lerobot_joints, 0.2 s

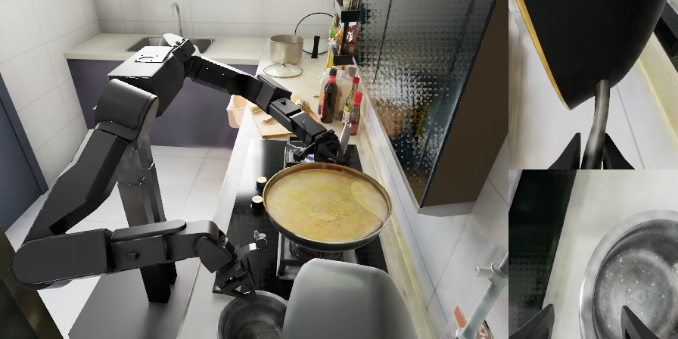R joints 23 52 -7 -119 -34 -8 59, 316 -417 61, 60 -13 -79, 15 -95 27, 49. L joints 58 -29 -75 86 -37 -4 2, 545 -32 175, 54 -83 -14, 5 20 -98, 15. Camera 370 -918 741, -8 82 -56, 100 9 0
{"right_j1.pos": 22.6, "right_j2.pos": 52.3, "right_j3.pos": -7.1, "right_j4.pos": -119.0, "right_j5.pos": -34.3, "right_j6.pos": -8.3, "right_j7.pos": 58.6, "right_grip.pos": 49, "left_j1.pos": 57.8, "left_j2.pos": -28.6, "left_j3.pos": -75.2, "left_j4.pos": 86.3, "left_j5.pos": -36.8, "left_j6.pos": -4.3, "left_j7.pos": 2.0, "left_grip.pos": 15}

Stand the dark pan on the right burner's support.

{"right_j1.pos": 19.8, "right_j2.pos": 50.8, "right_j3.pos": -4.3, "right_j4.pos": -115.3, "right_j5.pos": -33.2, "right_j6.pos": -8.2, "right_j7.pos": 57.4, "right_grip.pos": 43, "left_j1.pos": 56.1, "left_j2.pos": -26.6, "left_j3.pos": -76.0, "left_j4.pos": 84.2, "left_j5.pos": -36.8, "left_j6.pos": -3.3, "left_j7.pos": 2.7, "left_grip.pos": 0}
